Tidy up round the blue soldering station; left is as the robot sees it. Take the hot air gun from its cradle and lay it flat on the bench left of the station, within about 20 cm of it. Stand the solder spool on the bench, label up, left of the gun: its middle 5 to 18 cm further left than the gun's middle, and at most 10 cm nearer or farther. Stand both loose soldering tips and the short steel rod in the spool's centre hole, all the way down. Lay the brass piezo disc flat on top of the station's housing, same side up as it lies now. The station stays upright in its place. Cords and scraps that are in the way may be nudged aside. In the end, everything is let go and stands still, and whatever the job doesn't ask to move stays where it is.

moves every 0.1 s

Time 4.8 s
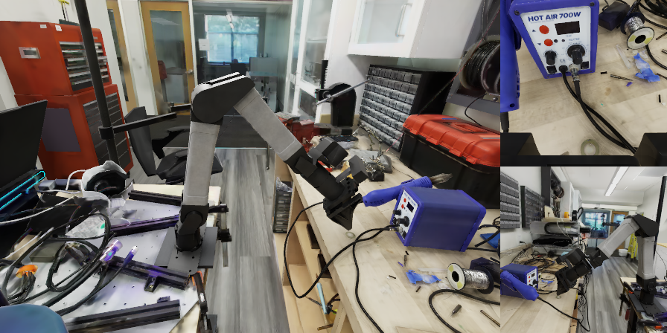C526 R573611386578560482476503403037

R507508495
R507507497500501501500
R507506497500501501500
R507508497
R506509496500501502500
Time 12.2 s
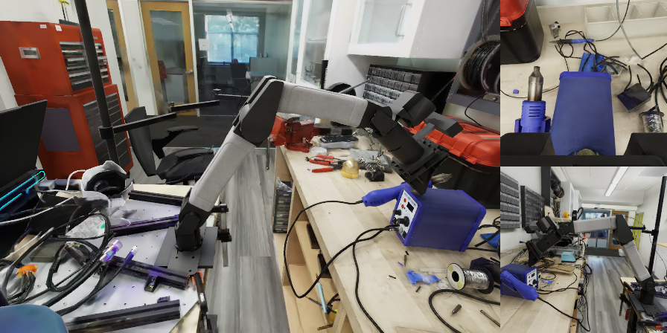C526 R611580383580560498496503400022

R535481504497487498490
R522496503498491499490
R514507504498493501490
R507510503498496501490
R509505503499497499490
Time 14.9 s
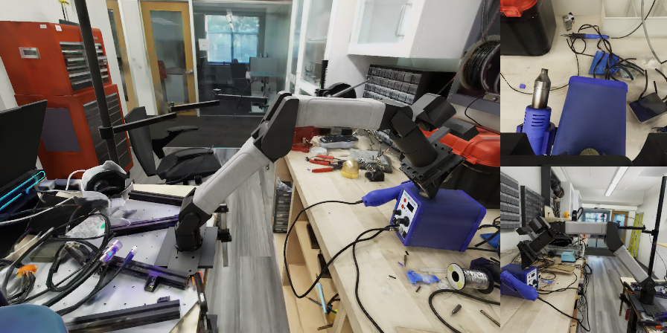C526 R616583384576565506506503400042

R482470508499503492500
R477472519499504490500
R478475534500503487500
R483477546502502483500
R485480555504500481500
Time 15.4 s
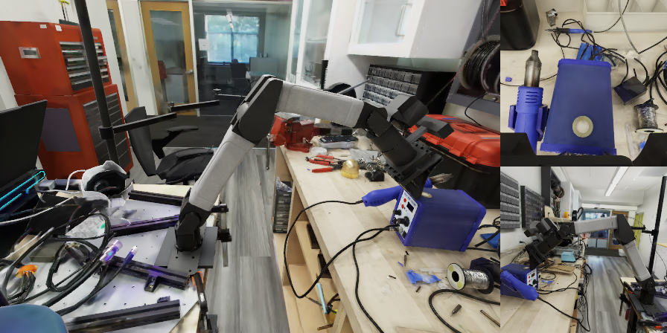C526 R604585384577564493495494400042

R488480558506500479514
R495468554508501473514
R502453548509502469507
R506443545511502467500
R509441543512501467500
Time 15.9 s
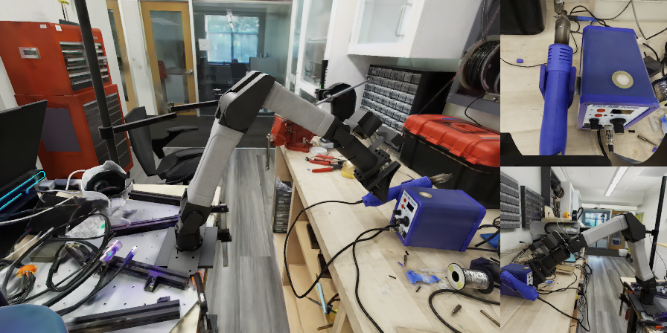C526 R595594396581557487490492401055

R507446541512499470500
R508457535511498476500
R509466531510497481500
R511465527510496484500
R510464525509495485500
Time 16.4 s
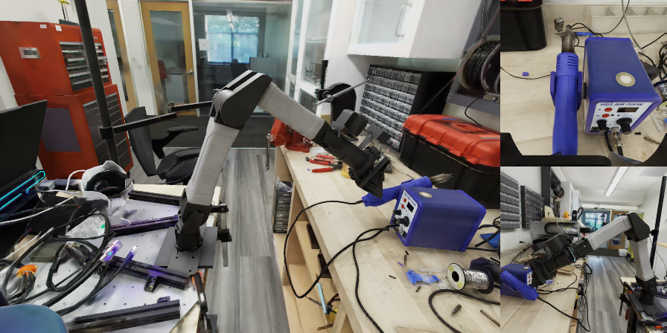C526 R595593400586549484485494401055

R509465526509494486500
R508466526509493487500
R508467526509493487500
R507468526509493488500
R507468525508493488500
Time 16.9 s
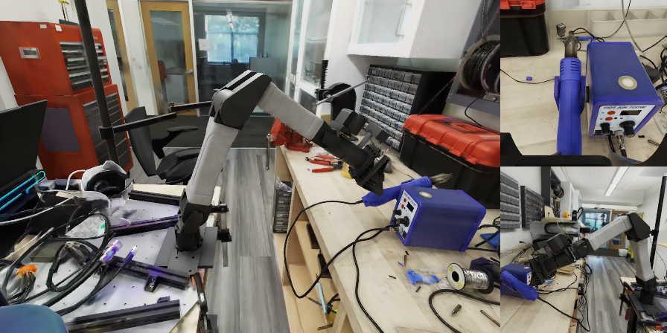C526 R596591402588546486486497401055

R506471520507494490500
R506476513505496492500
R505487505503498495500
R503497501
R501503499
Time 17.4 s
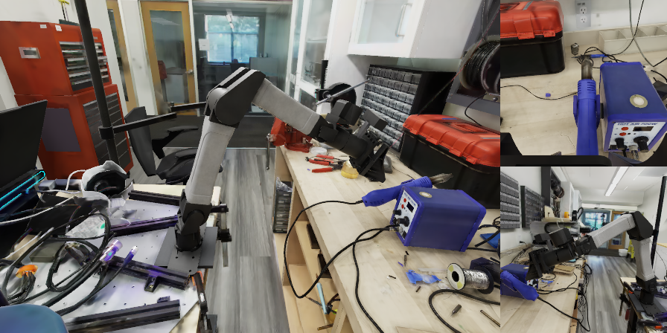C526 R598583407592538493490504401055

R500505498
R500505498
R500505498
R500505498
R500505498
R500505498
R499505499
R499504499
R499504499
R499504499
R499504500
R499504500
R499504500
R506515498499501503500
R512526497498502505500
R517533497498502506500
R520529496498502505500
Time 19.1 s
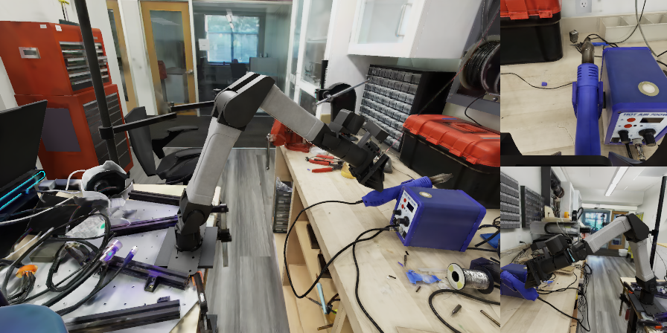C526 R599592407590543492490502400055

R520514495
R519503496500502499500
R517498498
R515498500500501498500
R513497500
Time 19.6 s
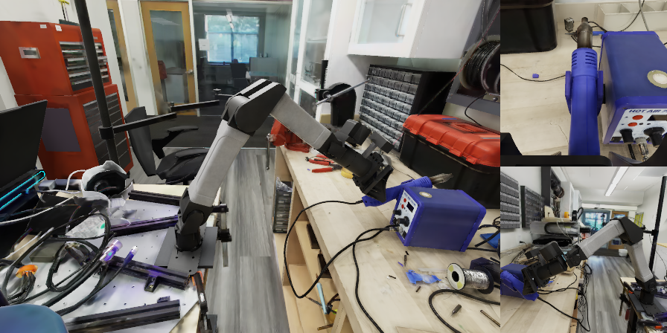C526 R602600406587547490489499401055

R513497499
R513496499500501498500
R514497499
R515498499501501498500
R514497498
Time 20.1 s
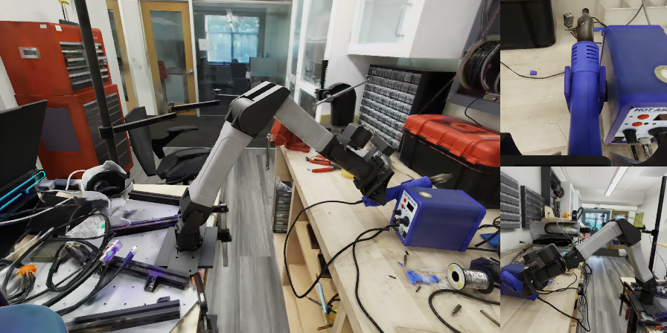C526 R603603405587548489488499401055

R513494498
R512492499
R511490500501501497500
R511490501501501497500
R510491501
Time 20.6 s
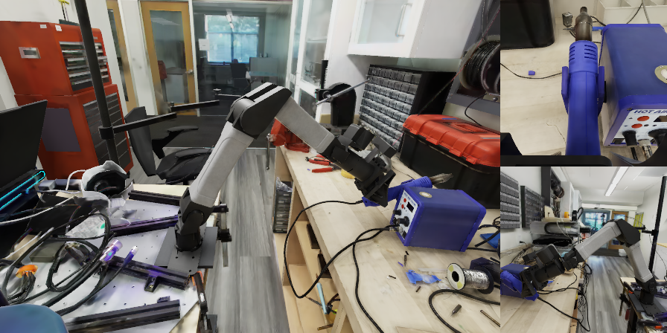C526 R604603405587548489488499401055

R510492501
R507494500
R504496499
R501499498
hold
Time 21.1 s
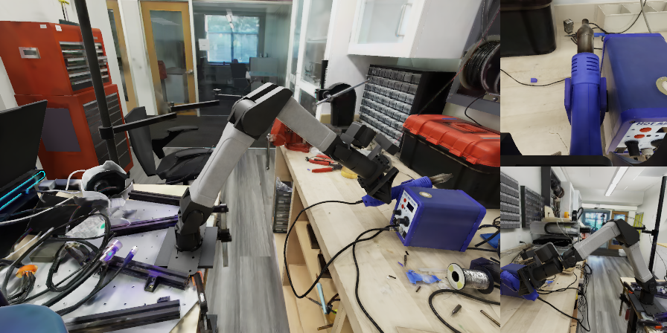C526 R606601405588547489488500401055

hold
hold
R500501500499500500460
R500500500499500500460
R500500500499500500460
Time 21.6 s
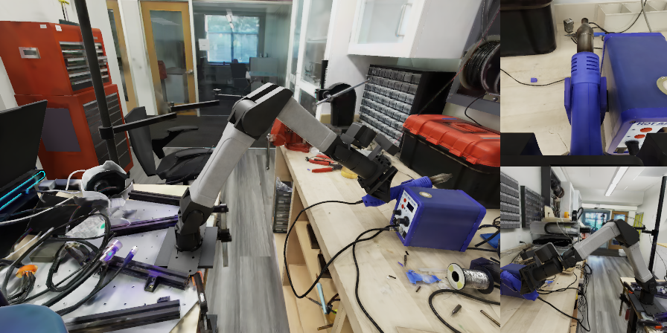C526 R606602406588547489488500401035

R500500499499501500466
R500500499499501500466
R500500499499501500466
R501496498
R503492498500501498490
R503484498500501497490
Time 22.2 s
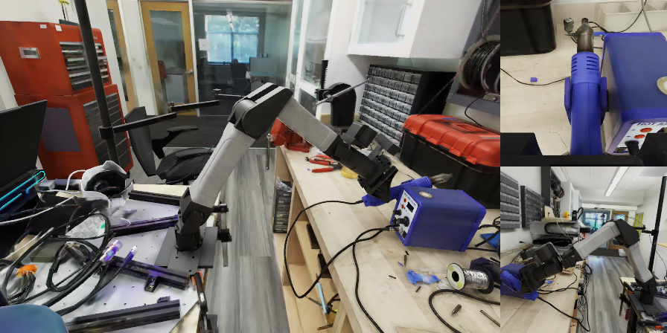C526 R606602406587547489488500401035

R503476498501501495490
R503465498502501493490
R503455499503501490490
R503447499503501489490
R503440499504501487490
R503440499504501487490
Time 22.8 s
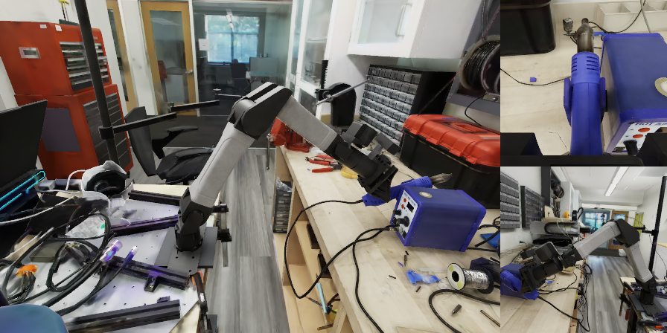C526 R606601405587547489488500401035

R503442499504501487490
R504446500504500488490
R504449500504500488490
R504451500503500488490
R504451500503501488490
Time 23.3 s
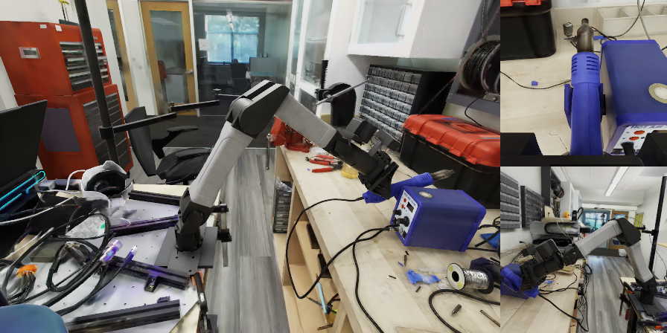C526 R606597405588546489488500401035

R504453500503501489490
R504462500503500491490
R504476501502500493490
R505489502501500496490
R504498502
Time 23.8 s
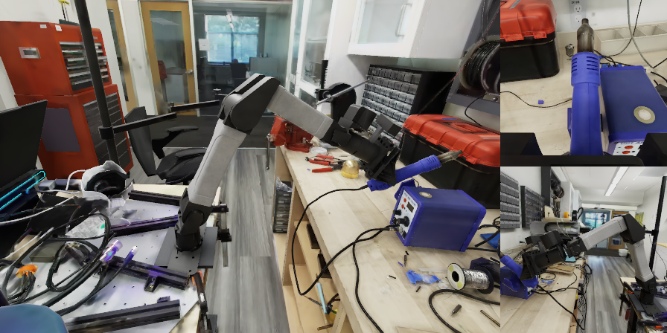C526 R607586405592539489487504401035

R503501501
R503501501
R503501502
R502502501
R502504501
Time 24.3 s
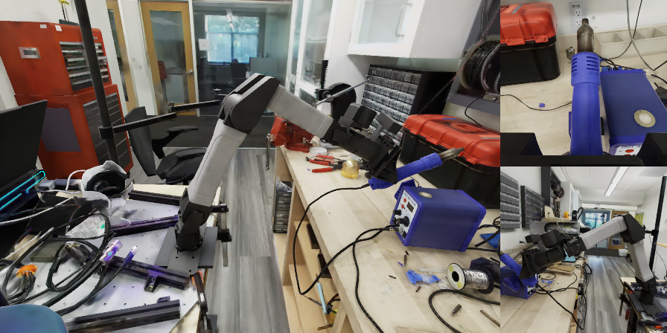C526 R607585405592537490487505401035

R501506501
R500506501
R500507500
R500507500
R500507500
R500507500
R500506500
R500505500
